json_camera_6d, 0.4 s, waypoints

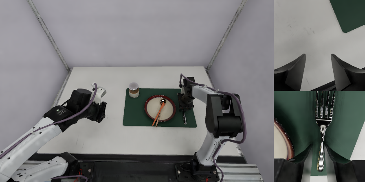R 290 117 890, 1 37 93, 100 1 -2, 26. L -193 114 725, 32 -5 95, 90 34 -28, 50. Camera 796, -2 -62 -78
{"right": {"position": [0.290, 0.117, 0.890], "rotation": [0.014, -0.928, 0.372, 1.000, 0.008, -0.019], "gripper": 0.026}, "left": {"position": [-0.193, 0.114, 0.725], "rotation": [0.304, -0.941, -0.148, 0.899, 0.335, -0.283], "gripper": 0.050}}

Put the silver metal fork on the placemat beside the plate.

{"right": {"position": [0.276, 0.074, 0.843], "rotation": [0.119, -0.937, 0.329, 0.991, 0.090, -0.102], "gripper": 0.026}, "left": {"position": [-0.193, 0.114, 0.725], "rotation": [0.302, -0.942, -0.149, 0.899, 0.334, -0.285], "gripper": 0.050}}
